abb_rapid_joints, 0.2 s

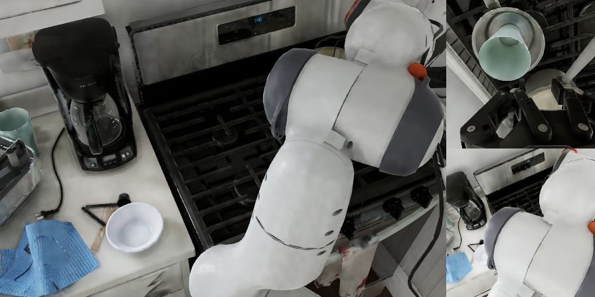R joints -46 15 0 -104 16 135 -47, 510 -472 222, 33 -4 -94, 15 99 1, 44. Camera -243 115 969, 64 -14 -76, -22 -98 -1
MoveAbsJ [-46.0,15.5,0.2,-104.4,16.3,134.9,-46.7], vmax, fine, tool0;
g_MoveTo 43.6;

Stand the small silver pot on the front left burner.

MoveAbsJ [-51.6,12.6,1.0,-108.4,23.1,134.7,-62.7], vmax, fine, tool0;
g_MoveTo 43.8;
